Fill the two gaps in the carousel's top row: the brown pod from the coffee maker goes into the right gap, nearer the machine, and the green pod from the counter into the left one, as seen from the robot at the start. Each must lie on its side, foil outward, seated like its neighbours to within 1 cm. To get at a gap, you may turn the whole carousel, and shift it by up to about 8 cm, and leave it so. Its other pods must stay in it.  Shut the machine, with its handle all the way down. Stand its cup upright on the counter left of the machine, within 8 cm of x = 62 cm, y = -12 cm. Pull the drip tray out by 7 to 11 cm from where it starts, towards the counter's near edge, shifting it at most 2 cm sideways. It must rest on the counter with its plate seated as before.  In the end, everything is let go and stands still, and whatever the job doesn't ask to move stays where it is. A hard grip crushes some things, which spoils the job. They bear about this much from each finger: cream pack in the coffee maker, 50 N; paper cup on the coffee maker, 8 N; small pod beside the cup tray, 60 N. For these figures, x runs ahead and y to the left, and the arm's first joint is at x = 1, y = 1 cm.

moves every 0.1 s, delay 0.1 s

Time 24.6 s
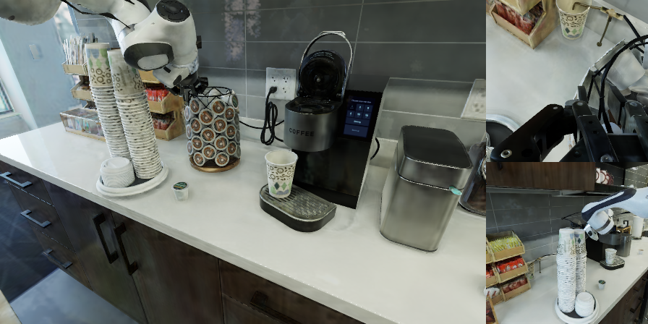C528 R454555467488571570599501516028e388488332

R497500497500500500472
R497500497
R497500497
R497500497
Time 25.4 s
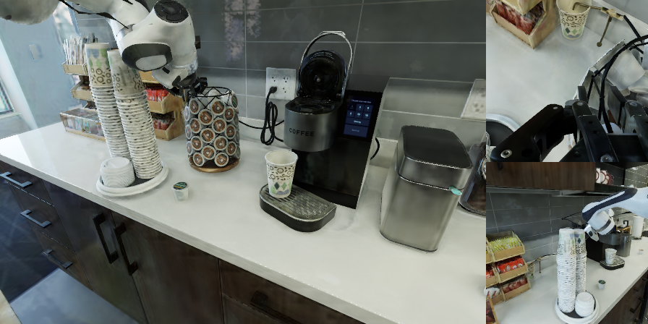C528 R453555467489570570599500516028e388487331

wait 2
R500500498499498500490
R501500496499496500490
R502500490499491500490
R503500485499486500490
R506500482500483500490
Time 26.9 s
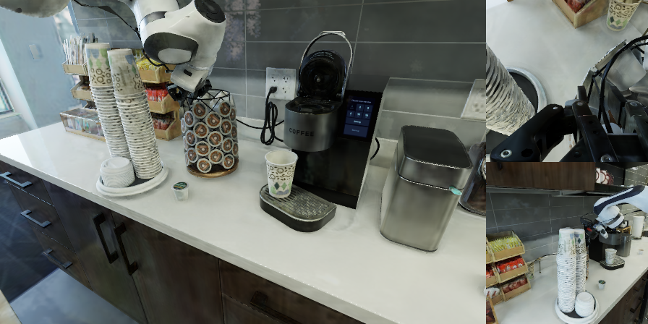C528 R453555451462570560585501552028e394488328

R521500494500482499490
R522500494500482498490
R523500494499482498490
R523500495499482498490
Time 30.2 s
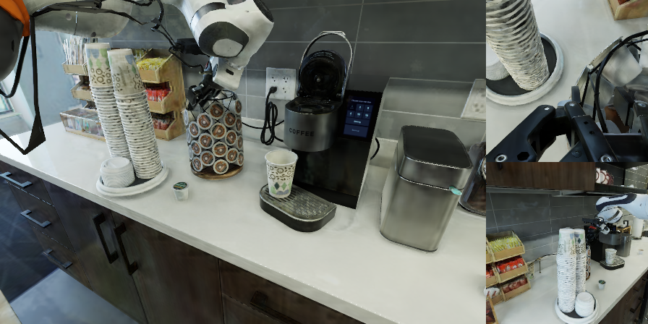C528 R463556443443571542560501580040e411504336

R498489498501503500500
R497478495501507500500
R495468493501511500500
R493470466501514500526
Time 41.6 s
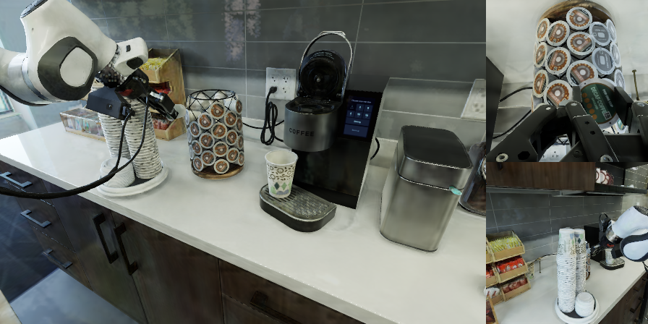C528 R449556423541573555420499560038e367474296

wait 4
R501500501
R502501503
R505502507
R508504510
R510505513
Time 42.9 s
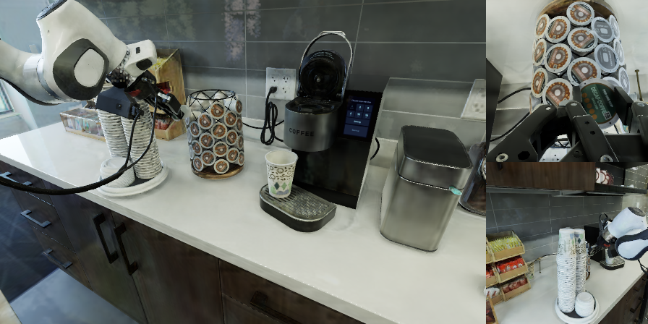C528 R453557427540574554420499561038e371475301

R513503517
R511502514
R509501512
R506500508
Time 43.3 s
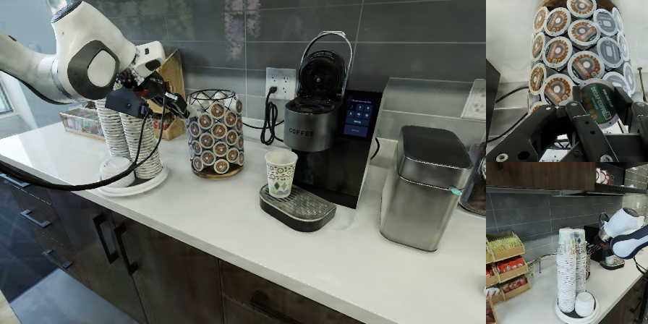C528 R456558431540574554421499561038e374476305

R504500505
R502500503
R501500502
hold
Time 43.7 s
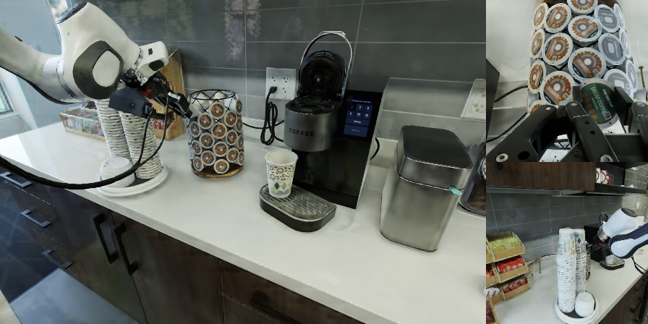C528 R457558432540574554421499561038e375476307

hold
R501500502
R502500504
R505501507
R507502510
R509503512
R510503513
R510503513
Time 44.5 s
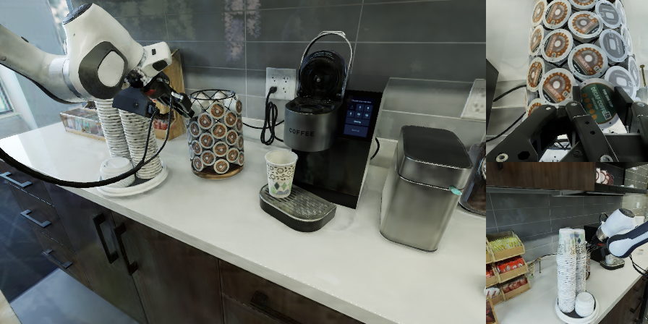C528 R459559435540574554421499561038e376477309

R510503513
R508504512
R506503510
R503503507
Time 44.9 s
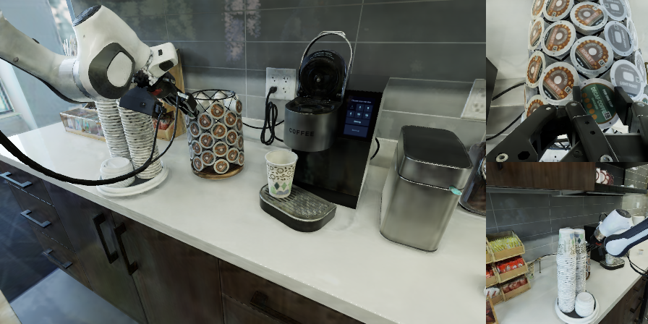C528 R462559438541573554421499561038e378478312

R501501504
R500500502
R500500502
R500500502
R500500502
R500500502
R500500502
R500500502
R500500502
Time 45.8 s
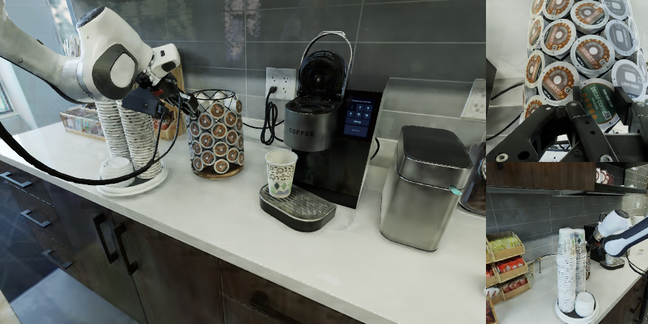C528 R462560438541573554420499561038e379478313

R500500502
hold
hold
hold
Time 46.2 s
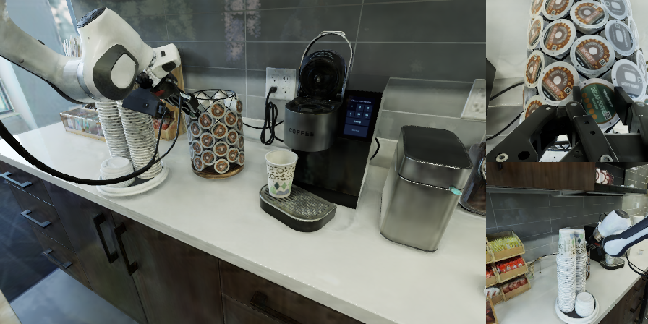C528 R462560439541573555420499561038e379478313

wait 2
R499500500500501501528
R499500500500501501528
R499500500500501500528
R499500499500501500520
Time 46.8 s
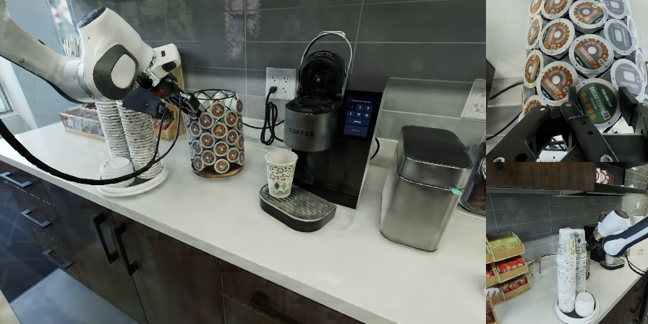C528 R462560439540573555420499560051e379478313

R500500497500501500510
R501500496
R501499497
R500499497
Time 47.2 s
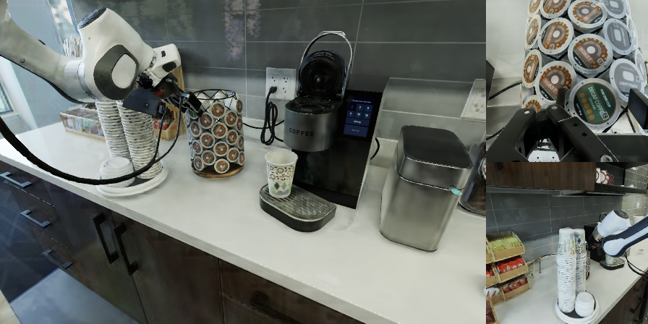C528 R462560440540573555420499561066e380478314

R499499498
R499499498
R499499498
R499499498
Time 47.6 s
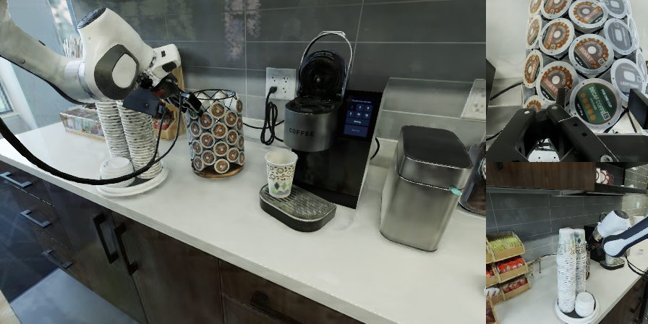C528 R462560439541573555421498561066e380478313

R497499494
R494498491
R488497482
R483496474499499500500
R488483466
R495470461
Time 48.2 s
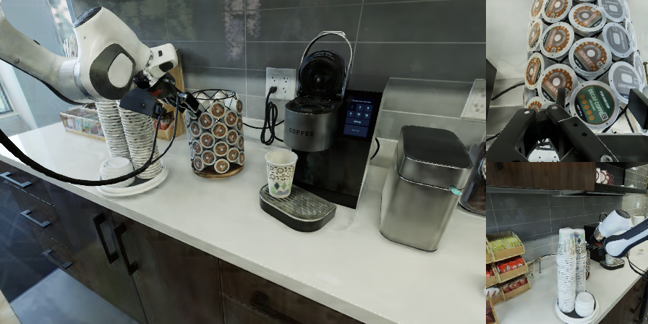C528 R461559437541573555421498561066e378477311

R511452459500500500500
R523442460500500500500
R539443471504505499460
R553449485508510499460
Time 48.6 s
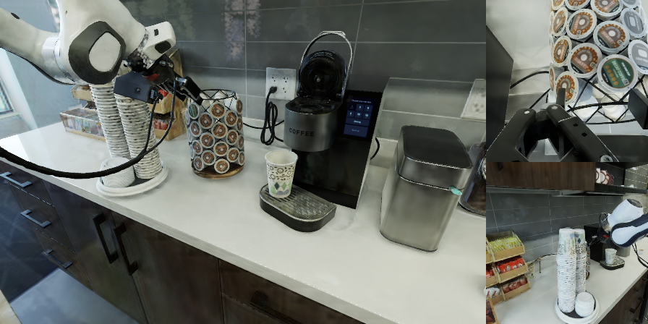C528 R467545427544571555423498564065e373475303

R565459499512514498460
R575467509515518499460
R583471516517521498460
R589472520518522497468
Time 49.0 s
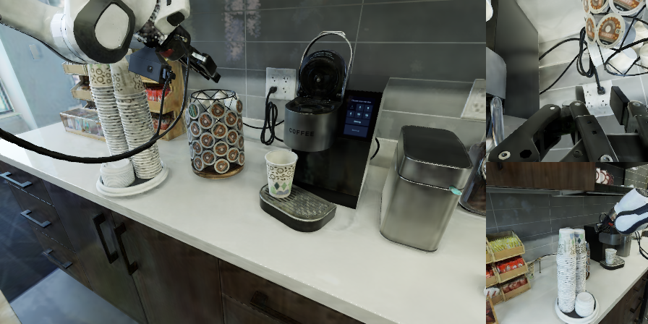C528 R484530422554563556433491574027e375476302

R591472522518522497478
R593470522519522497488
R593468523519522496500
R593466524519522495500
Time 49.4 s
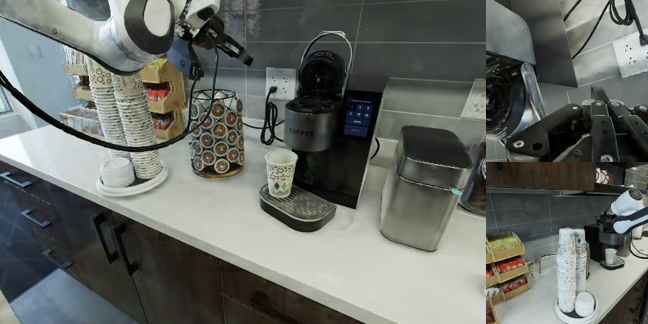C528 R509521424569551552452478585000e386480312

R586470526517519495500
R579474527514515495500
R567483526509510496500
R559492523505505498500
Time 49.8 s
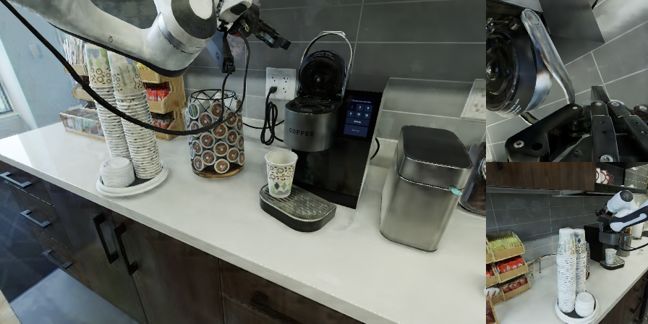C528 R532512427580540545468465588000e397487324

R548497518502503499500
R539500514
R527500511
R517501509
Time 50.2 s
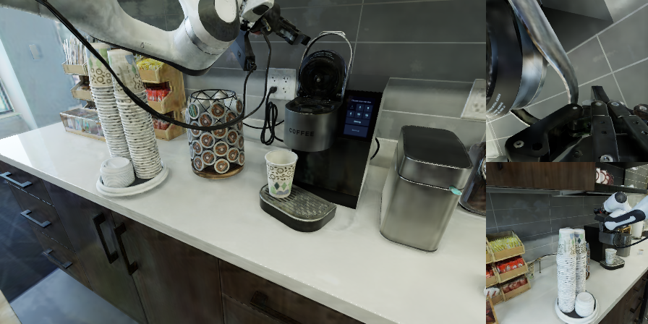C528 R544510430582537543471462588000e405495330

R510501507
R507502506
R506503504
R505504504
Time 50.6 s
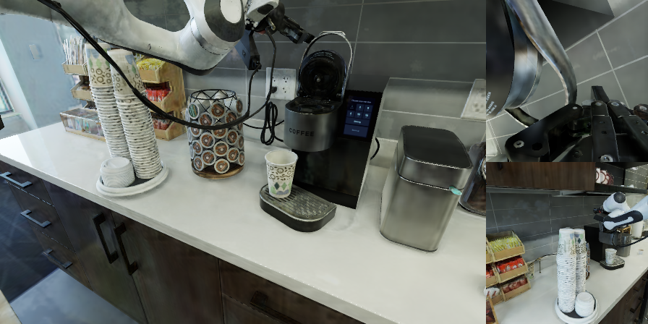C528 R546510431582537543471462588000e407497332

R505503503
R504503502
R502501501
hold
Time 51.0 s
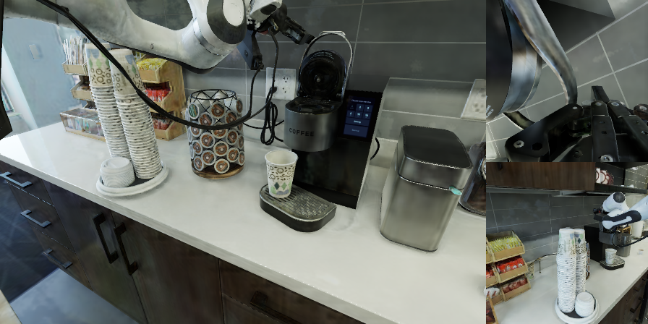C528 R547510432582538543471462588000e408499332

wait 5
R500502499
R501503497
R504506495
R506509492
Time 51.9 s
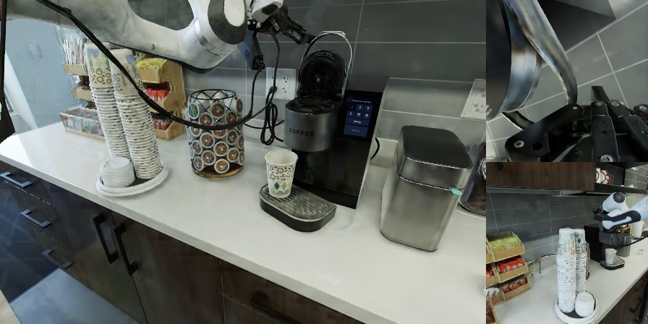C528 R548510432582538543471463588000e409499332

R508512491
R508513490501500501500
R504510485506501506500
R502508477509502510500
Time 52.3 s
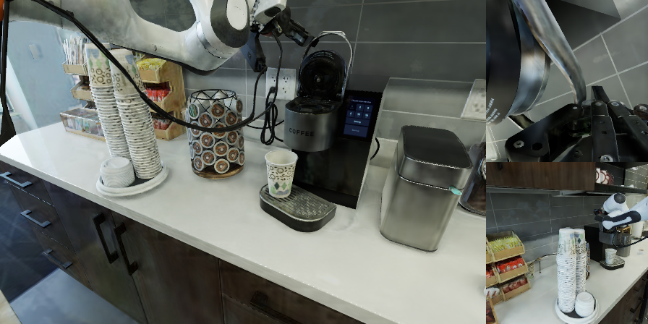C528 R549512431581538544471462588000e410499332

R497505467515505518500
R491503457518507524500
R485503448524511532500
R480504441528513538500
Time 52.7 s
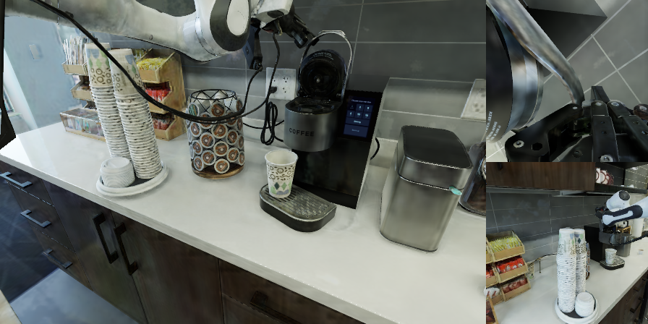C528 R548510429576542550481441579000e410497328

R475509440531516542500
R472515441532517545500
R471521443534519546500
R472524444536520546500
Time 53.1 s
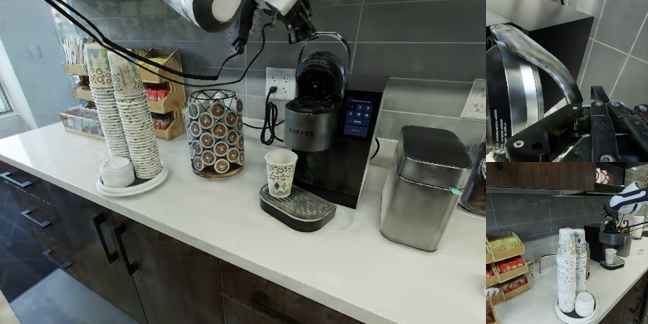C528 R544508417563552558519417553000e406490319

R473528445536520547500
R474531446536520547500
R476535447536519548500
R479537447536519548500
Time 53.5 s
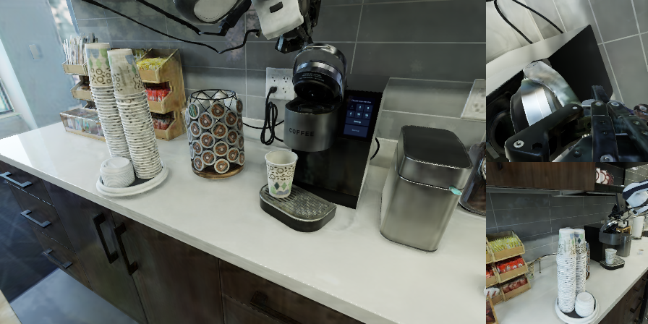C528 R538512405548551571562423514000e402485311

R481541450537516548500
R483544453538514548500
R486543459534510544500
R489542464529508540500
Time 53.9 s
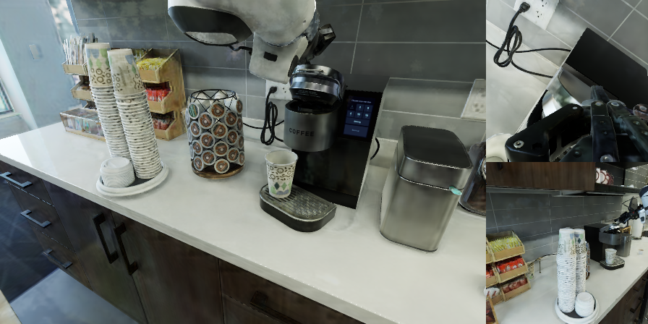C528 R535520394536537586589459481000e400483305

R491538471521506533500
R493536478515505528500
R495535485508504520500
R495534488503503514500
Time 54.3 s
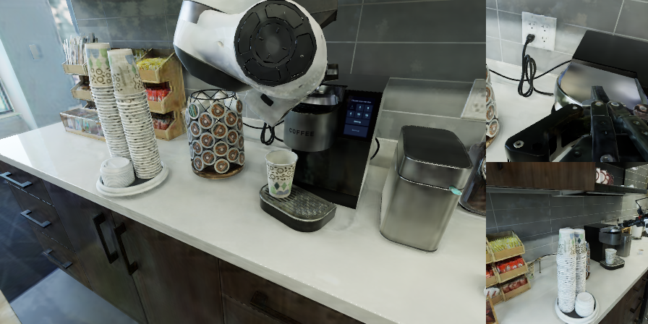C528 R534528388530524592595489472000e402484302

R495534489500503511500
R495533489499503509500
R496531489499503508500
R496529489499502507500
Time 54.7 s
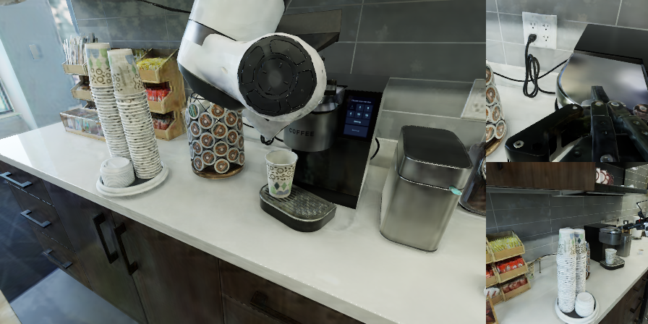C528 R534532388529523593596495471000e403484302

R496526489498502506500
R496526489497502505500
R496526489497502505500
R496526489497502505500
R496526489497502505500
R496526489497502505500
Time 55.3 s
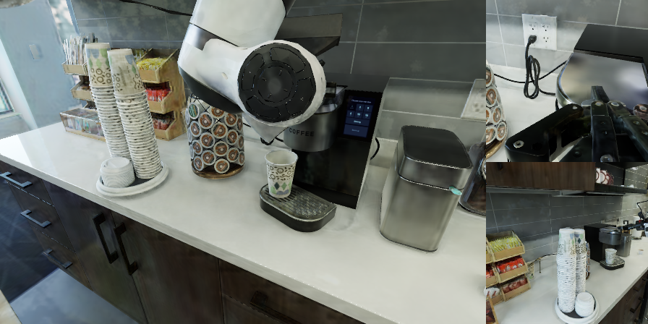C528 R534533388529522593596497471000e404485302

R496526489497502505500
R496526489496502505500
R496526489496502505500
R496521490496501505500
R496516491496501505500
R496504492496502505500
R496492493496502505500
R485499477497502505540
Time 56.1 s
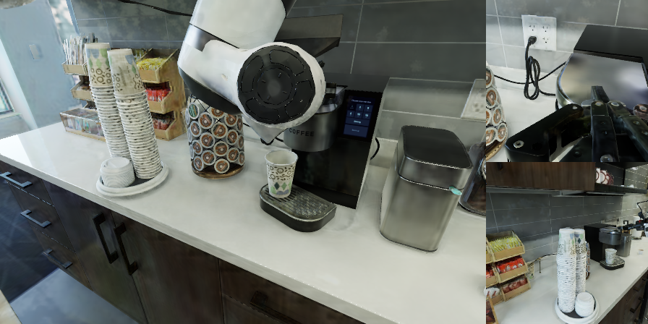C528 R534533387529522593596497471000e403484302

R475506461497502505540
R470533463499502505540
R469558470501502504540
R470579482503502503540
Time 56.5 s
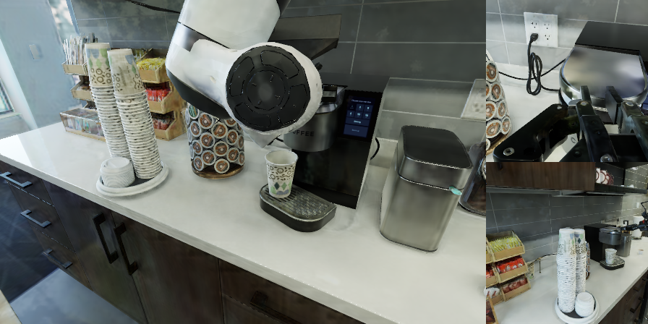C528 R530535381529522593595498470027e401483301

R473589491504502503540
R477589495504502503540
R482587496505502502537
R487581498504502502528
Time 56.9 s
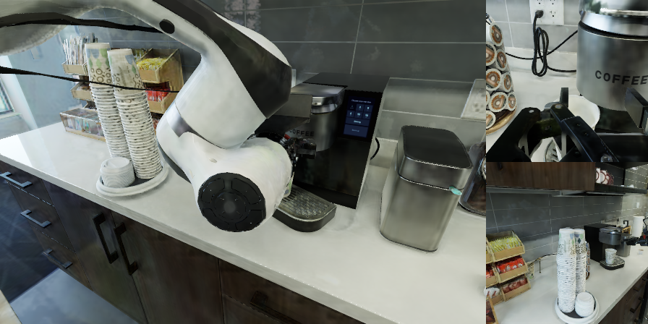C528 R523560380530518594595500469065e404485301

R491577500503501502518
R496570504502501502509
R500564507
R503550507
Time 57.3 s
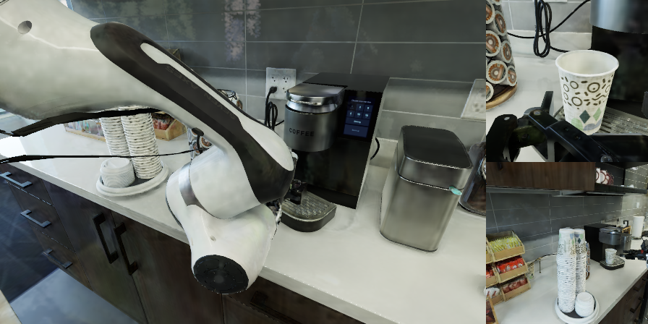C528 R520583381531515594595501469089e414491301

R505539508
R506522505
R505511503
R504505501
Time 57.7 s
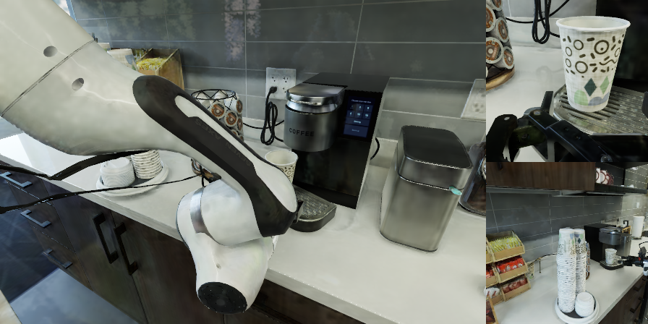C528 R520594383531514594595501468089e421497302

R503502500
R501503499
R501504499
R500504499
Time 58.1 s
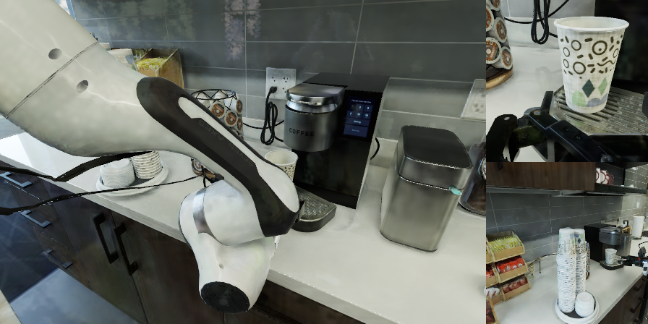C528 R521594383531514594595501468089e421497303

R501504499
R501503499
hold
hold
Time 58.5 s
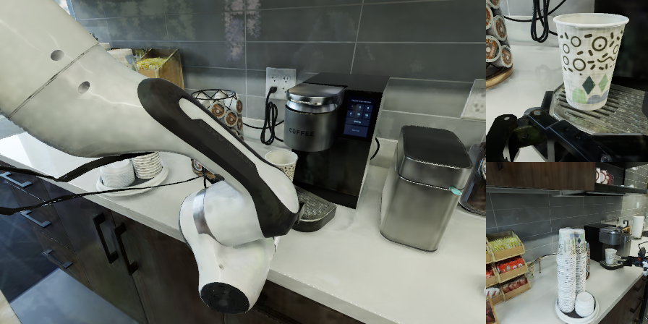C528 R521595383531515594595502468089e421498303

hold
hold
hold
hold
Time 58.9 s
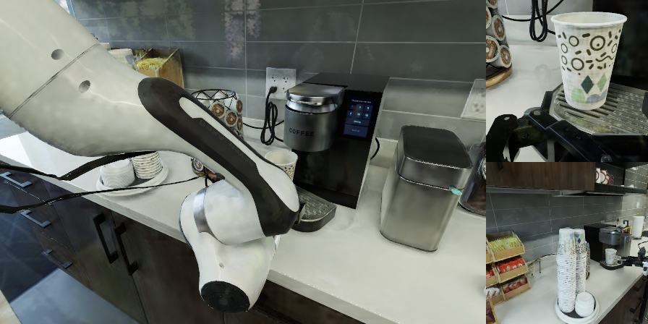C528 R521595383531515594595503468089e422498303

R502500504
R505500509501499499500
R511500519502498498500
R516501527503497497500
R516502532504496497500
R515502535504496497500
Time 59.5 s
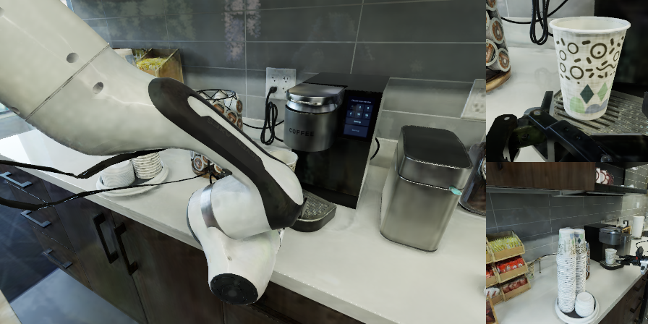C528 R523594388530514594595501470089e423500305

R512501534504496497500
R511500534505496497500
R508497530504497497500
R506494527504497497500
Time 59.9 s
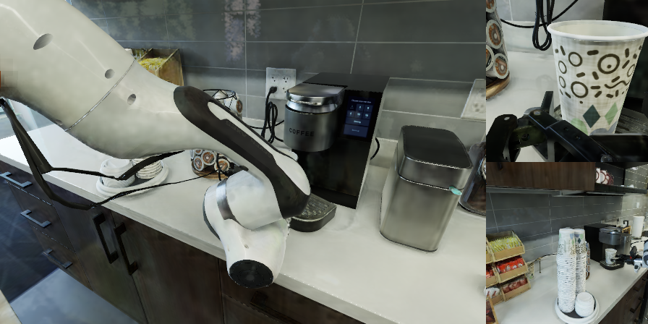C528 R526595398526511596596500474089e427505308

R504493520504498498500
R503493515503498498500
R503495508503499499500
R502496504
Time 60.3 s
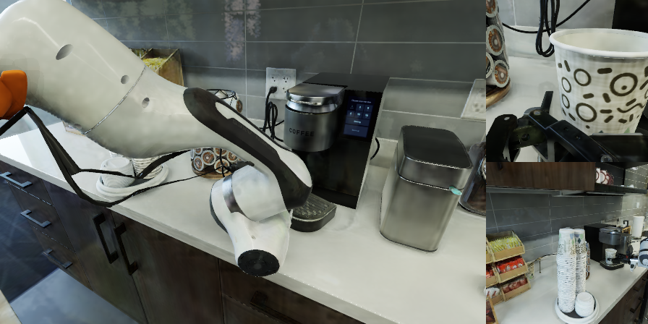C528 R527593404524508597597498476089e429507310

R501497502
R501497502
R500497502502500500491
R500497502502500500491
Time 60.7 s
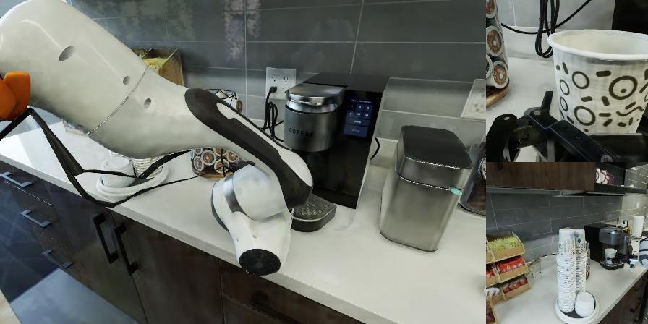C528 R527593404524508597597498476088e429508310

R500497501502500500494
R501498499
R502498498
R501499498
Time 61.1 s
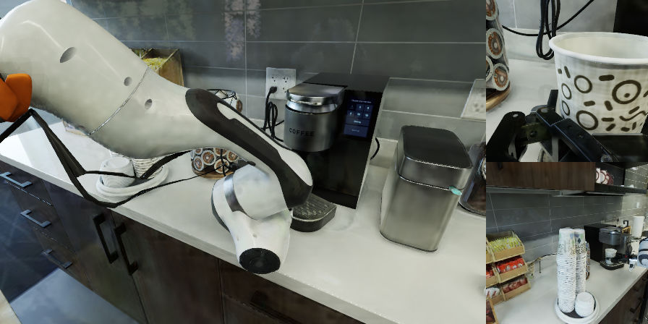C528 R527593405524507597597499476080e429508310

hold
hold
hold
hold
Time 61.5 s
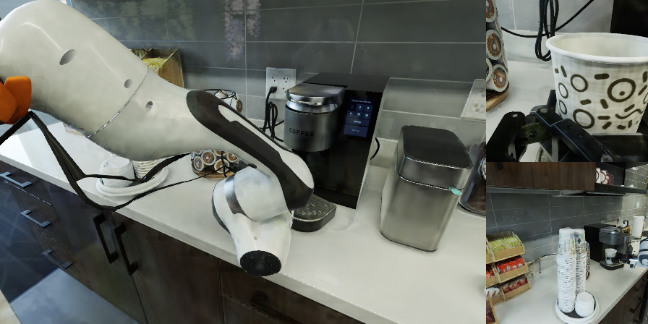C528 R527593404524506597597499476080e429508310

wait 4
R500498500
R500496500
R500490500
R499485500
R499480500
R498476499
R497473498
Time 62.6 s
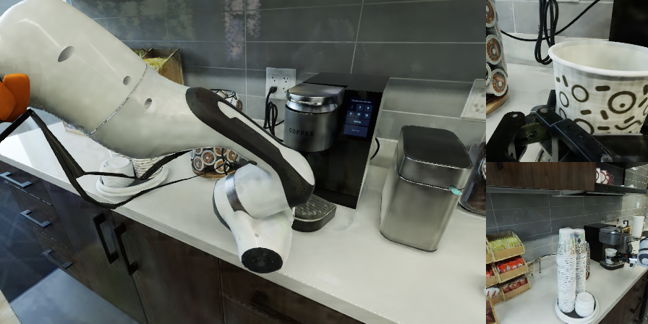C528 R528590405524505597597498476080e429508310

R497471498
R489473495
R482476493
R468484488497500502500
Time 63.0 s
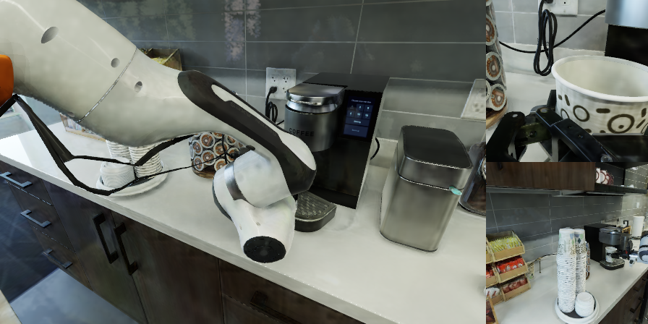C528 R529583405524504597597497476080e427505309

R457491484497500502500
R444496482498498502500
R436499482498497501500
R427502484498494500500
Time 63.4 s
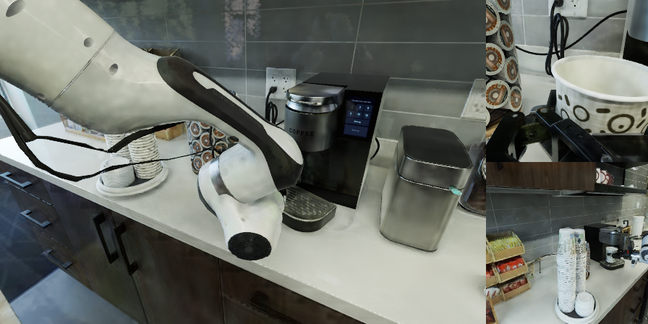C528 R520581404522505597598499478080e422499308

R422504486498492500500
R422506489498491499500
R423509491498491499500
R435514495498493499500
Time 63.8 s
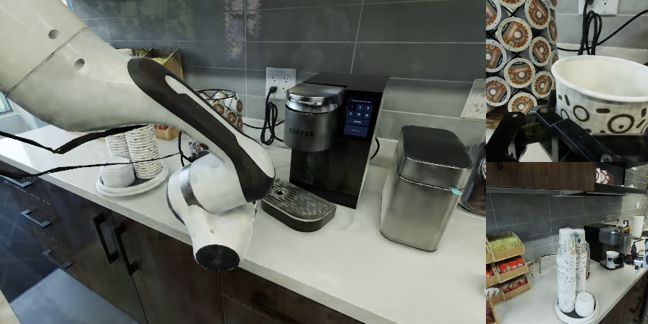C528 R502584402515504599599500485080e416494307

R445518499497495499500
R456521503497497498500
R463522505498498498500
R474519503
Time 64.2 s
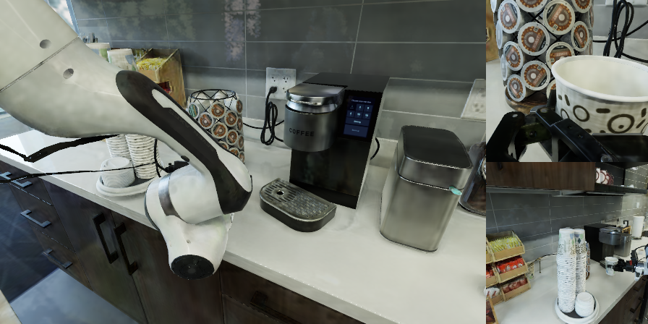C528 R488590404510505599599500490080e414492307

R483518501
R490517499
R494517498
R495517498
